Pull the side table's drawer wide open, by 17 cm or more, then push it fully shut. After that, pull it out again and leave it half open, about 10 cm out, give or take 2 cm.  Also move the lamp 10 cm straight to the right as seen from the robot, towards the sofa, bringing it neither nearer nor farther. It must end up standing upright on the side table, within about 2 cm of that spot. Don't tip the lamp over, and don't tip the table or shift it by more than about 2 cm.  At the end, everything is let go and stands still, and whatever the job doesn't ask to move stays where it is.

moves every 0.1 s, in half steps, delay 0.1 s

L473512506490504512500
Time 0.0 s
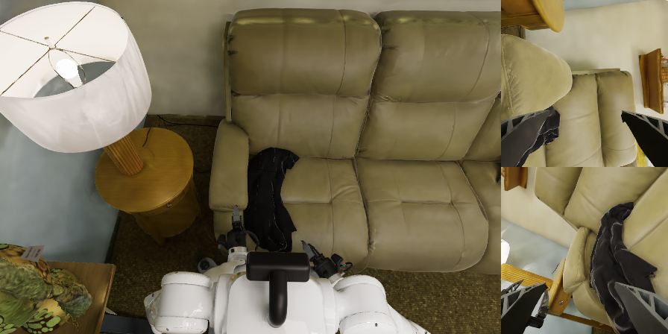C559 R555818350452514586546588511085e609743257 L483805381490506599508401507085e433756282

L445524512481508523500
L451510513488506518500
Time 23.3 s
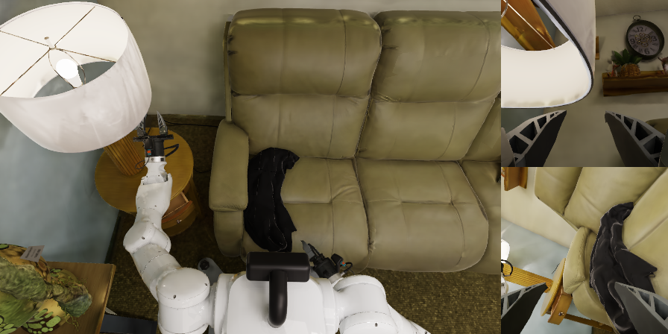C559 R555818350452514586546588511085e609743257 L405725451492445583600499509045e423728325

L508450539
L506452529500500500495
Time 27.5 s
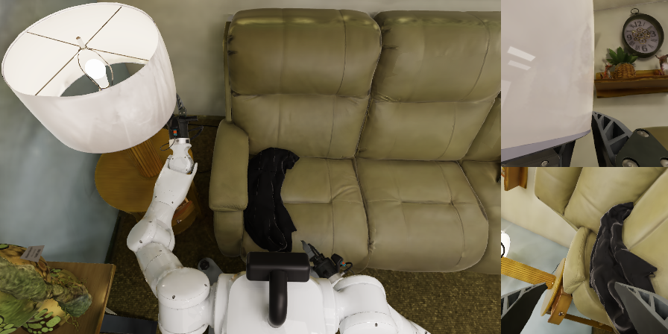C559 R555818350452514586546588511085e609743257 L429712458489449585599500513010e425729325

L524462497508506501491
L522462497508506503491
L522462497508506503491
L522462497508506503491
L528462496508506501491
L534462495508506501491
L536462495510506503491
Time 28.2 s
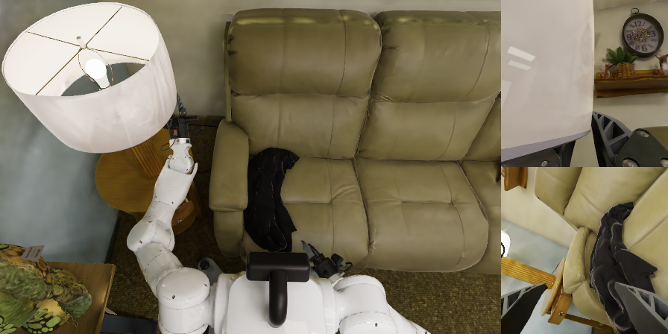C559 R555818350452514586546588511085e609743257 L430712458489450586599500513010e425729325

L534462497510506503491
L526472498508506501491
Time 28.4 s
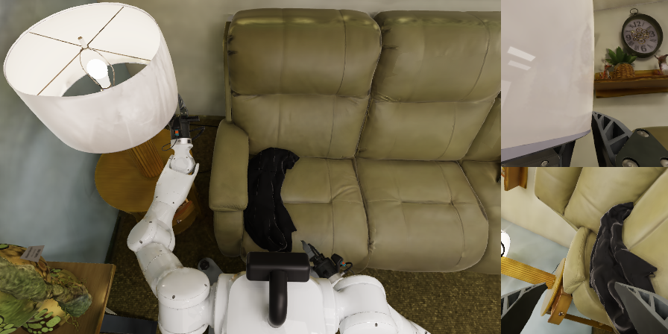C559 R555818350452514586546588511085e609743257 L431712458489449585599500513010e425730325

L522482499508506501491
L518490501508506501491
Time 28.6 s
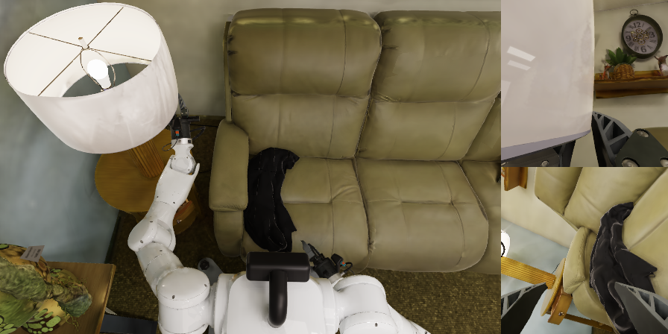C559 R555818350452514586546588511085e609743257 L431712458489448585599499512009e426730326

L514500502506504501492
L514500502502504502527
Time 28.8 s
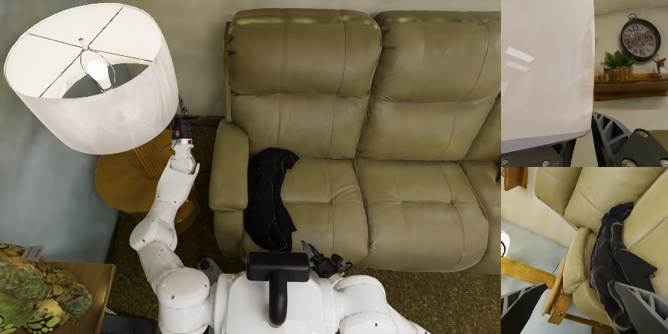C559 R555818350452514586546588511085e609743257 L431712458490446583599499511009e427730326

L514498502500502502527
L510498501500502502520
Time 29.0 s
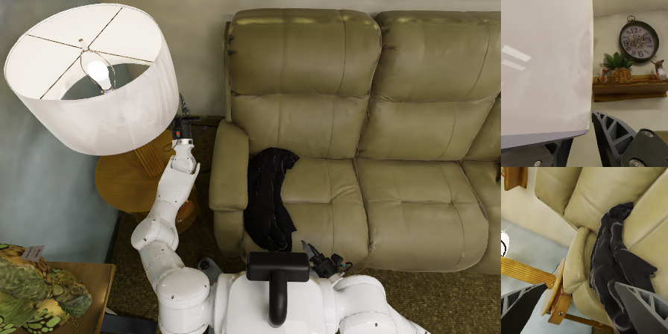C559 R555818350452514586546588511085e609743257 L432712458491446583599499511031e427730327

L506498501
L504498501
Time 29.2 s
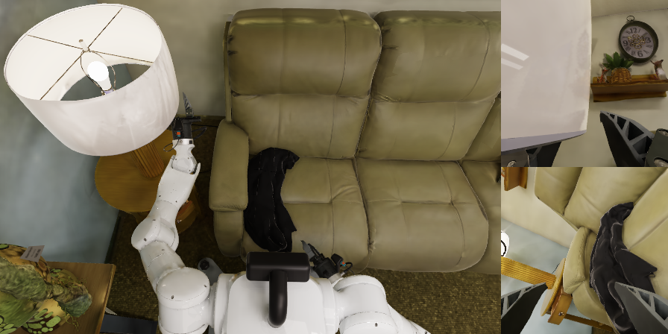C559 R555818350452514586546588511085e609743257 L432712458491446583599500510034e427730327

L504498499
L504498499
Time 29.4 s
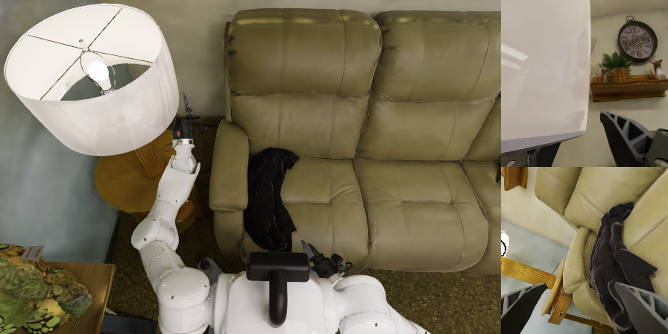C559 R555818350452514586546588511085e609743257 L433712458491445583599500510034e427730327

L503514492500500500515
L500528484500500500515
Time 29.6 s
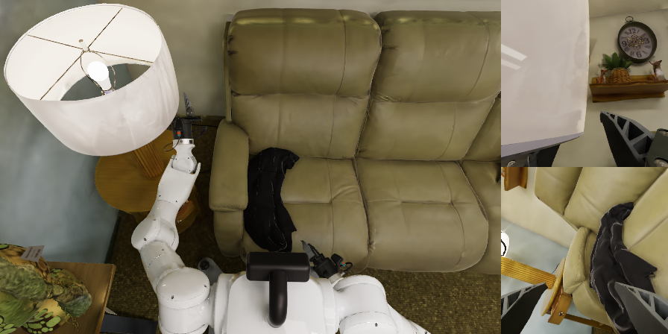C559 R555818350452514586546588511085e609743257 L433712457491445583599499510041e427731326

L500550470498500500540
L496560460498500502537
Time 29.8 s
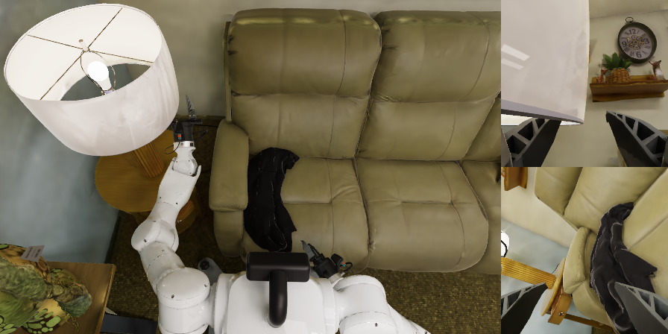C559 R555818350452514586546588511085e609743257 L433716455491445583599499510062e427732324

L498552470498500502524
L497548464498500500506e495528468
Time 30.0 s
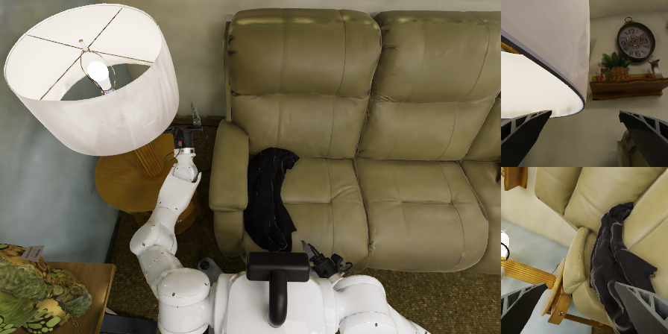C559 R555818350452514586546588511085e609743257 L433722451491445583599500510084e426734322

L497544454e492530461
L495552452
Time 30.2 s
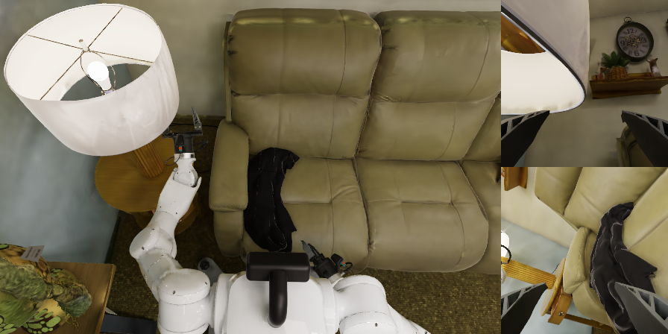C559 R555818350452514586546588511085e609743257 L433725447492445583600500510085e425737319

L496534470
L496522474
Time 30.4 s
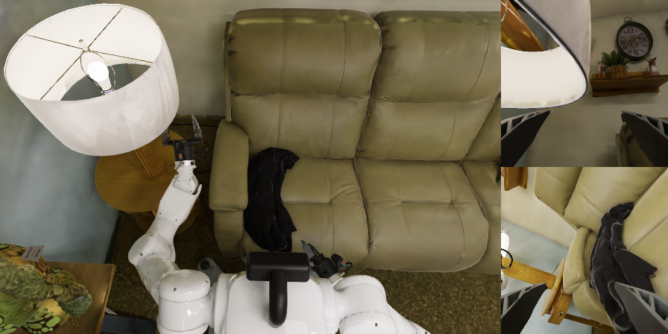C559 R555818350452514586546588511085e609743257 L433729444491446584600500510085e424738316

L496516472
L496518472
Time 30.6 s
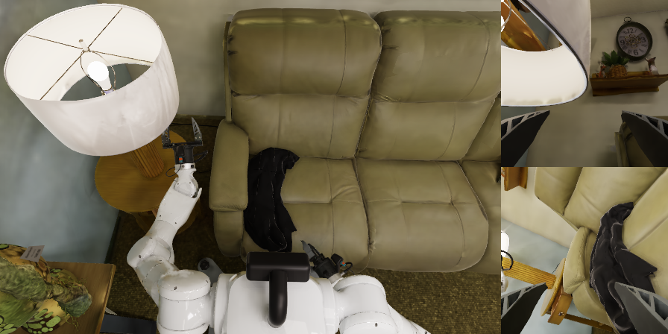C559 R555818350452514586546588511085e609743257 L433731441491446583600499510085e423739314

L497514476e501516476
L497510480e503518477
